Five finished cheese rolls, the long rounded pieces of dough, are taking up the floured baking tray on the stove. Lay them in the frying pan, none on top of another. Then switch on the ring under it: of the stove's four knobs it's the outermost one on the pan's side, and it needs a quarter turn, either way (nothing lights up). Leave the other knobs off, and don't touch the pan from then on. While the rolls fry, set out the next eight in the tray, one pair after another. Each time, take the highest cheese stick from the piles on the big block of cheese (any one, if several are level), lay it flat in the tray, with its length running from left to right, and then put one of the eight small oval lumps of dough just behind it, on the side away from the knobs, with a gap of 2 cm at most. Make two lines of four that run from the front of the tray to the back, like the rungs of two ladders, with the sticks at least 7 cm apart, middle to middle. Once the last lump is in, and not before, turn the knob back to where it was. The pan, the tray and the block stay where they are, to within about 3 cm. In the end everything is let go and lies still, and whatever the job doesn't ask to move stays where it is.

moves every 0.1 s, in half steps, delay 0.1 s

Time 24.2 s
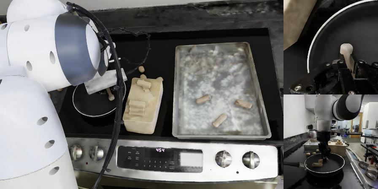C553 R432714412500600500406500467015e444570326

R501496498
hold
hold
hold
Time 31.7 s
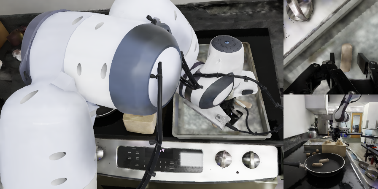C553 R527713373499600499431500572046e475563314

R501514510501506498460
R501516510501504498460
R500514508499504498460
R500512506500502500466
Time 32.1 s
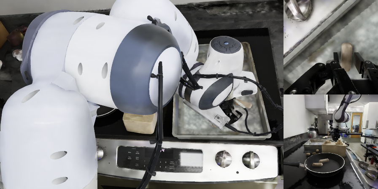C553 R527714373500600500432500574024e475564315

R502506506500502500475
R504500507500500500484
R503500505500500500488
R501498504500500500488
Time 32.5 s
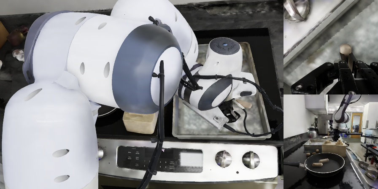C553 R527715374500600500433500574012e475565315

R500484500500500500488
R498468499
R488426501
R478386502498498501490
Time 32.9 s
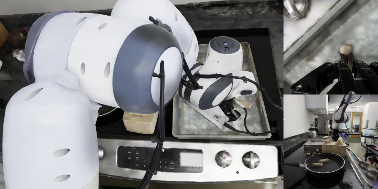C553 R528714375500600501433500574012e474564315

R444354507496494501490
R413334509496492501490
R375348511496492501490
R351370509494492502490
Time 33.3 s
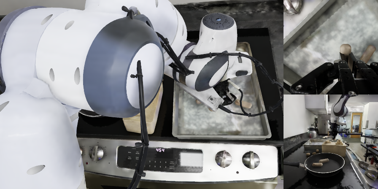C553 R520695383501600502432499573012e467556308

R334404507494490502490
R332428508494490500490
R331450510494490500490
R332462514494490500490
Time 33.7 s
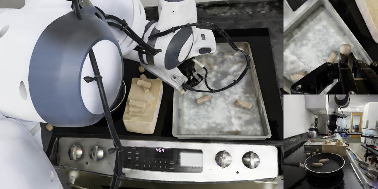C553 R495683391500600502429498570012e458549301

R335472518494488500490
R339478518493488498490
R342486522493488498490
R346490529495490497490
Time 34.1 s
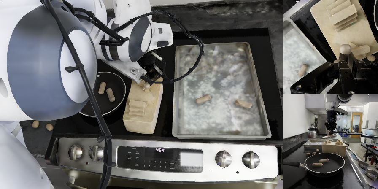C553 R468681397499600502425497566012e451548301

R348500535495490497490
R351510540495490495490
R355528545492490494490
R358542549492490494490
